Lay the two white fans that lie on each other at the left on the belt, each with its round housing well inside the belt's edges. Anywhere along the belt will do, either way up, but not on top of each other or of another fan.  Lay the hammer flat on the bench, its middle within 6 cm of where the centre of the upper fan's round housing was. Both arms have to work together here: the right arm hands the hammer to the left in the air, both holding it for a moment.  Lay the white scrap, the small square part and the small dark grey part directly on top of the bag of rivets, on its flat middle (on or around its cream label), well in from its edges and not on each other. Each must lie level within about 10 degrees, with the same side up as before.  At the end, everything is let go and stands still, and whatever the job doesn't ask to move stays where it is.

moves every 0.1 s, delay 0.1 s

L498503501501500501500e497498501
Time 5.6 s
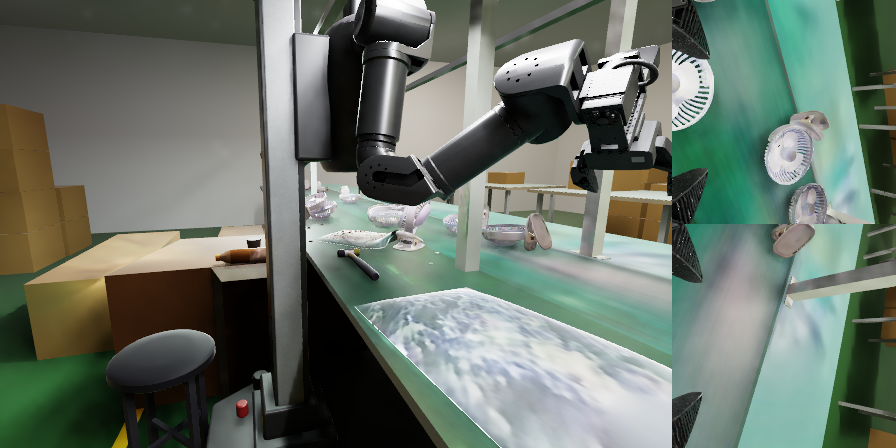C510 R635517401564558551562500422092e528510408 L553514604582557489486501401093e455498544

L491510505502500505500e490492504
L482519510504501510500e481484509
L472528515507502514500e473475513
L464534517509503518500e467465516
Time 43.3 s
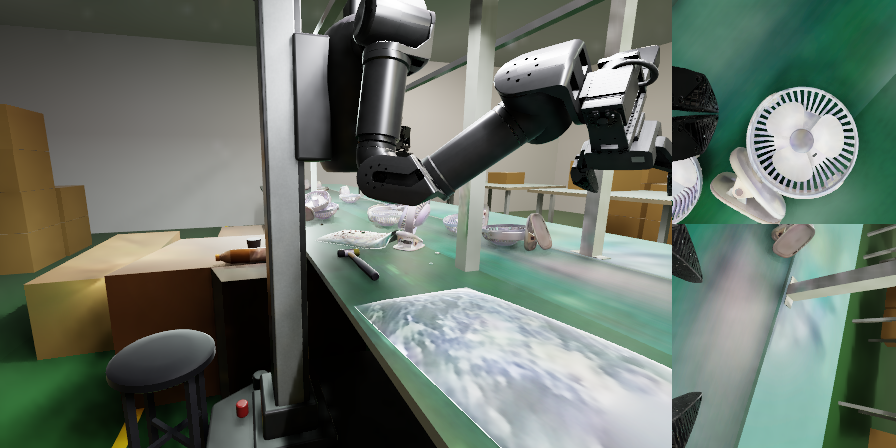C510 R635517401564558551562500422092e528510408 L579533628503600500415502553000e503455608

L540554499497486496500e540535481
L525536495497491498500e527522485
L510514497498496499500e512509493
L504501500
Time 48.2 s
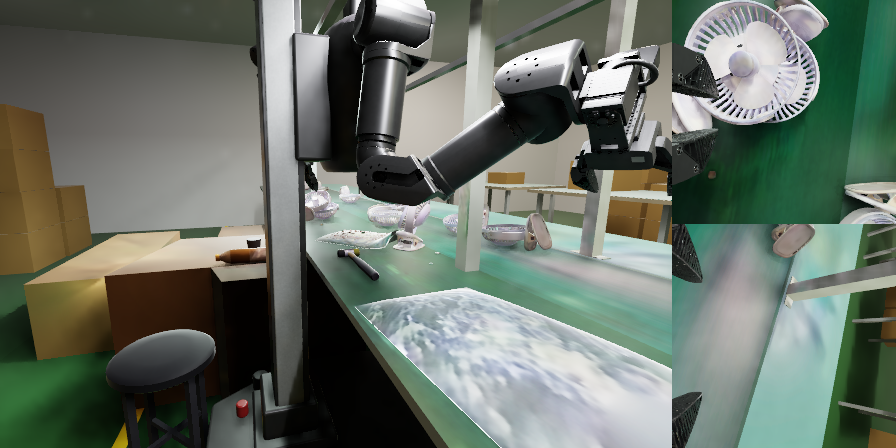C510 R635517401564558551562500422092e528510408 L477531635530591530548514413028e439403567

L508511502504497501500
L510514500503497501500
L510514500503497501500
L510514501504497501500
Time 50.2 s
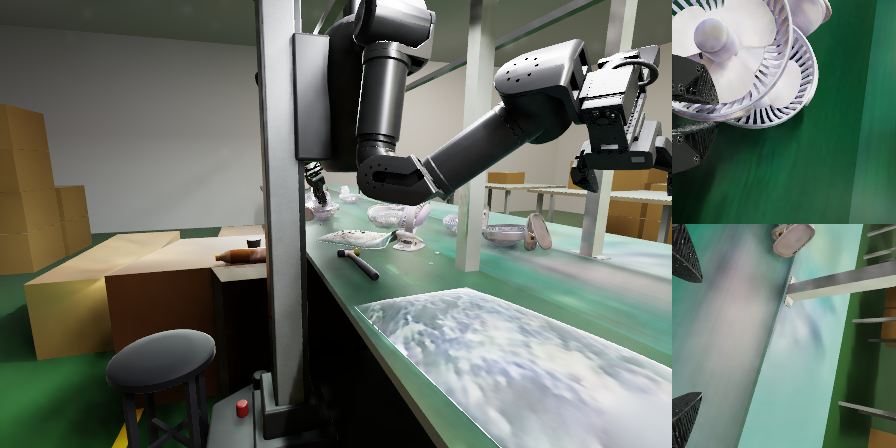C510 R635517401564558551562500422092e528510408 L485549641520586547556529423014e440420579

L501500500500501500486
hold
hold
L501494500
L501488500
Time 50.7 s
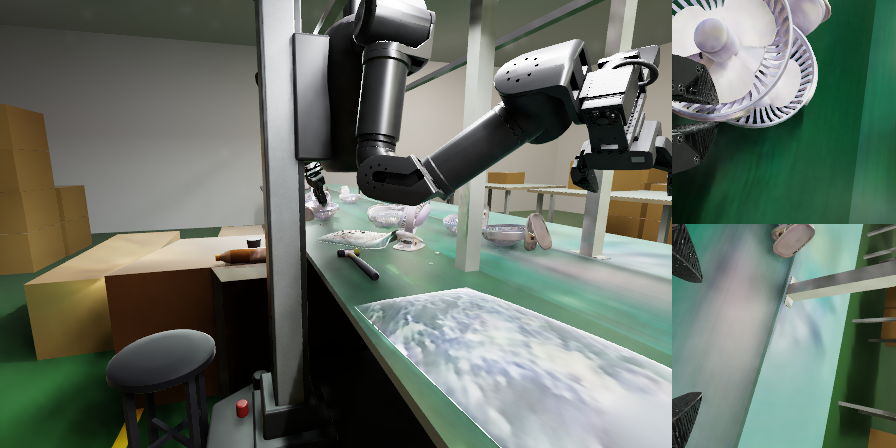C510 R635517401564558551562500422092e528510408 L485549641520586547556529422014e440420579

L500484501
L498486502
L499486502
L499485502
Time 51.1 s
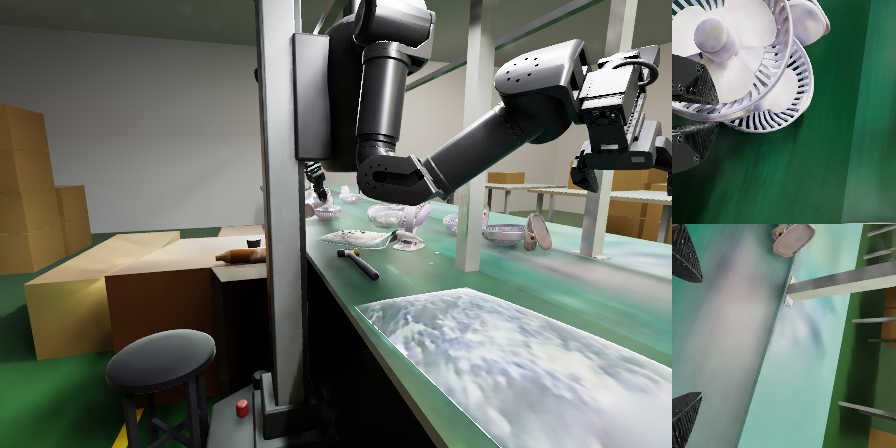C510 R635517401564558551562500422092e528510408 L486544641520586546555529422014e439416577

L500483502
L499482502
L499482502
L499487502
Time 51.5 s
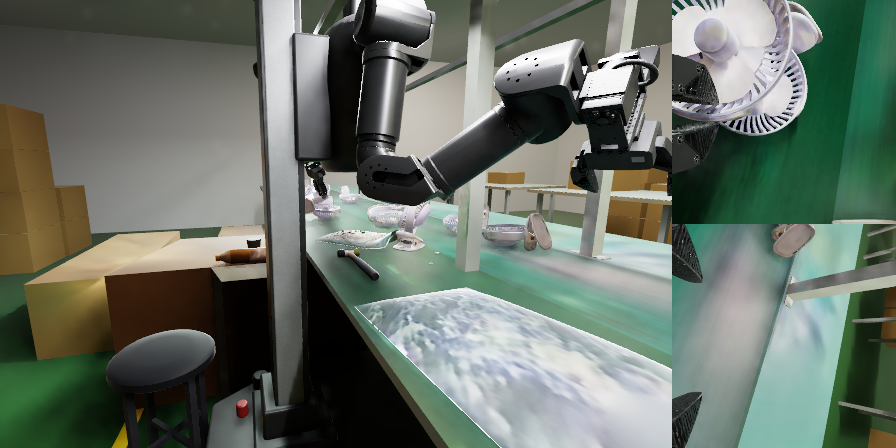C510 R635517401564558551562500422092e528510408 L486539641521586546555528422014e439412575

L499488502
L500485501
L499483502
L499489502
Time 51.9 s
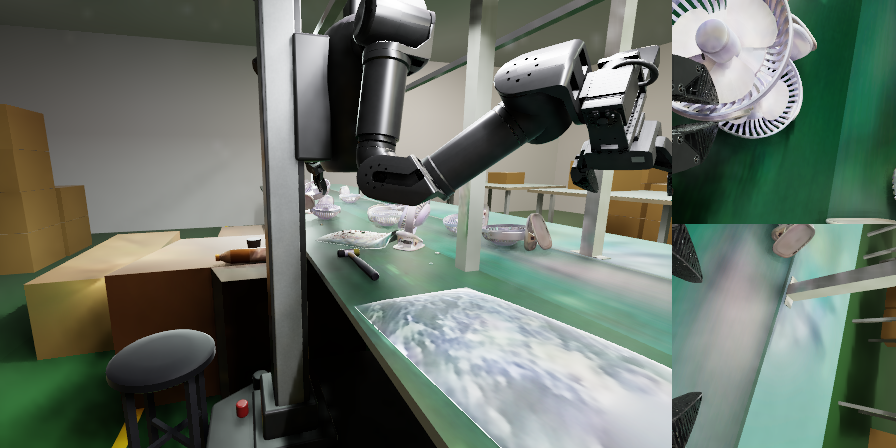C510 R635517401564558551562500422092e528510408 L486534641521586546556528422014e439409572

L499495502
L499498501
L500498501
L499498501
L499498501
L499498501
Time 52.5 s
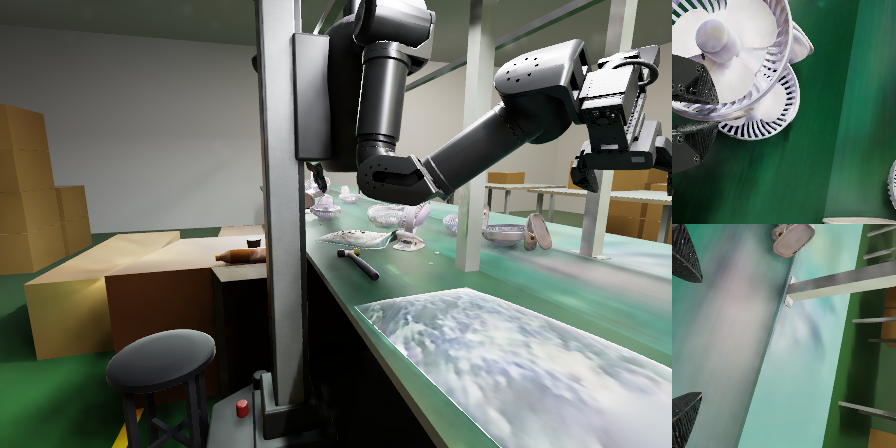C510 R635517401564558551562500422092e528510408 L486532641520586546556529422014e439407571

hold
hold
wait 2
L503499502e501500501
L512497508502504499490e503501505
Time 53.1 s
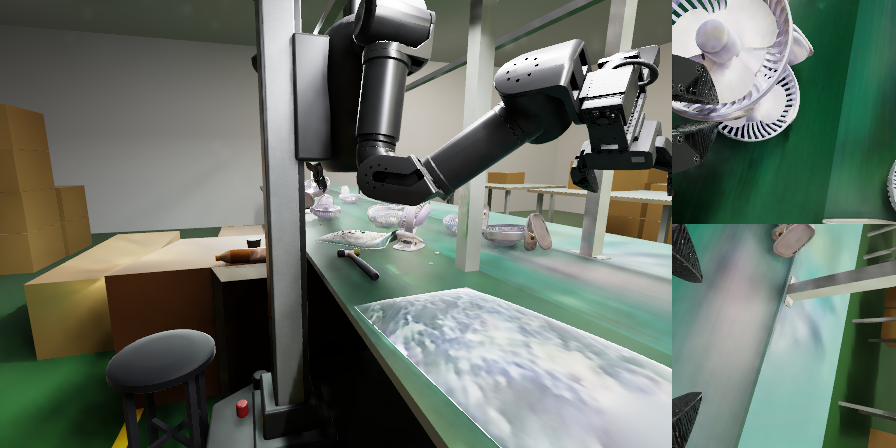C510 R635517401564558551562500422092e528510408 L486532641520586547556529422014e439407572

L525493516504510498490e506502511
L539490522505514497490e509503516
L552486526506518497490e512505521
L565483526507523496490e515507525
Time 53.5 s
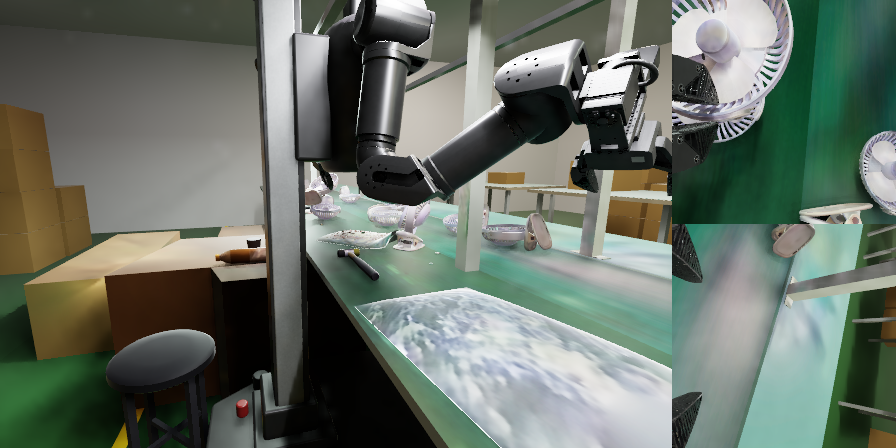C510 R635517401564558551562500422092e528510408 L497528648530583547544532416014e442408576

L577480524508527495490e519509527
L586479517508530495490e522511530
L594478507508534495490e526513531
L599478496508536496490e529516532
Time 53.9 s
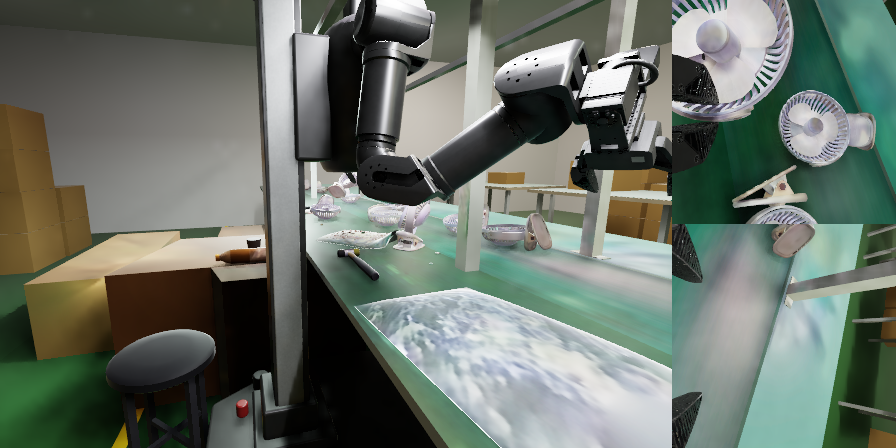C510 R635517401564558551562500422092e528510408 L529520655553575538509540409014e450412587

L599479486508537497490e532519531
L597479475508539497490e534521530
L590482467509539498490e536524528
L581487462510538499490e538526525
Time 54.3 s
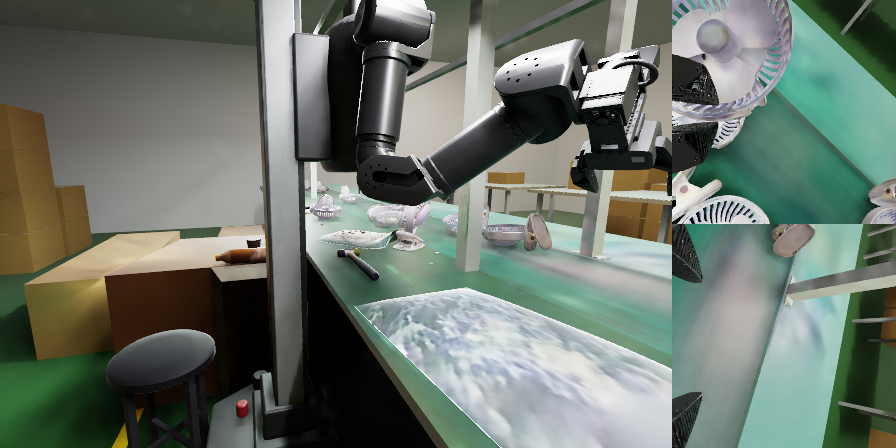C510 R635517401564558551562500422092e528510408 L568513647570571511461550423014e463419599

L572491459510537500490e540529522
L561496461511535502490e540532519
L551500466512532503490e540533515
L542505472513528504490e539534511
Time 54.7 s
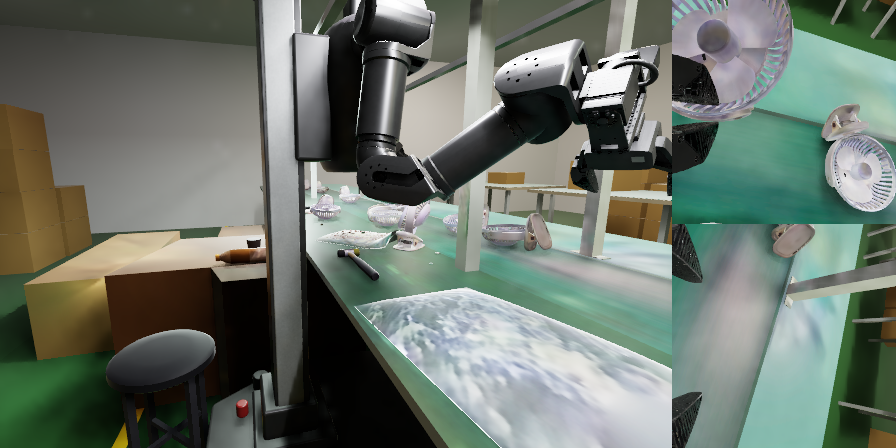C510 R635517401564558551562500422092e528510408 L593511630565574485427557463014e478431607

L534510480513525505490e538535507
L528513487512522505490e538535503
L521518494512517506490e536536499
L514524500511513508490e532537496
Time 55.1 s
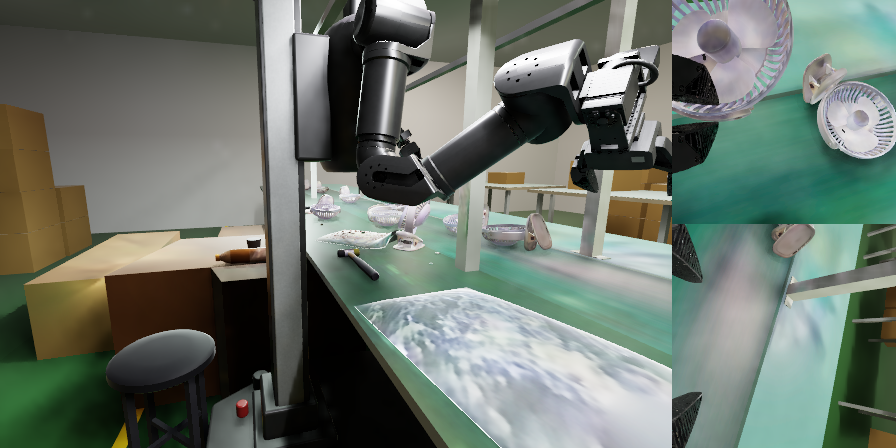C510 R635517401564558551562500422092e528510408 L604518623550584480415552504014e494445609

L508527503510511509490e531535493
L503529505509508509490e528533491
L498531505508506510490e524531489
L493532504506504511490e523529488
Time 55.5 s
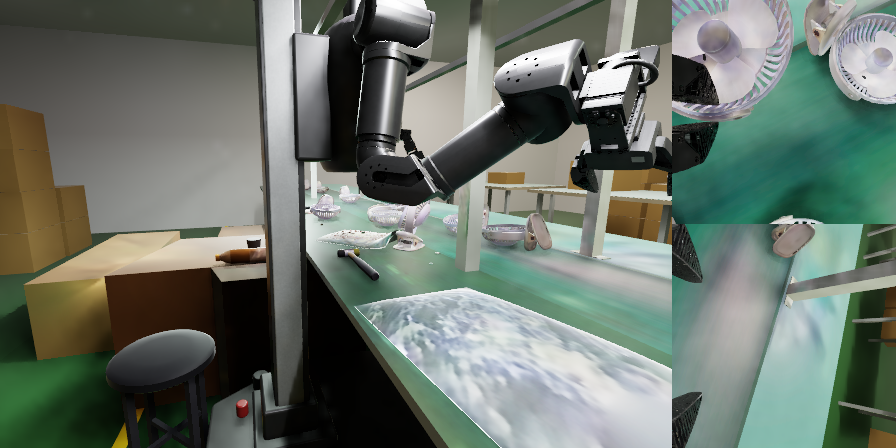C510 R635517401564558551562500422092e528510408 L604530626533594489410535525014e505458607

L490532503504503510490e520526487
L488530501503502510490e517523487
L486528499503501510490e514520488
L488524497502501508490e511517489
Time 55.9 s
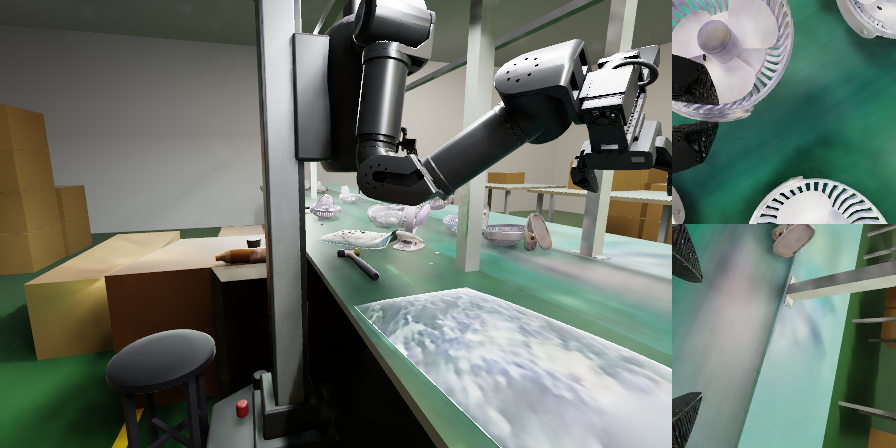C510 R635517401564558551562500422092e528510408 L597544629516599496407517532014e513468602

L489520496500501507490e510514491
L492515496500500505490e508510493
L497508497e504506496
L500502497e502502498
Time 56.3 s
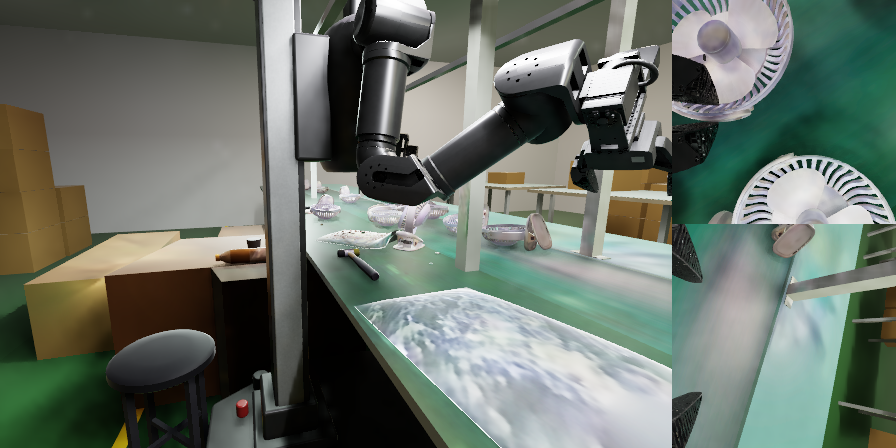C510 R635517401564558551562500422092e528510408 L592551628507600498406507533014e516473599

L502500498
L503500498
L503500498
L503499498
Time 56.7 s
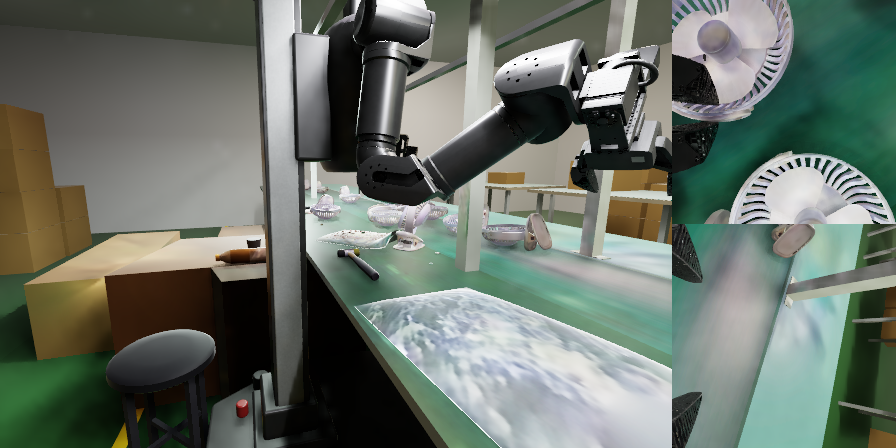C510 R635517401564558551562500422092e528510408 L592552628507600498406507533014e515474598

L503499498
L502499498
L501500498
hold
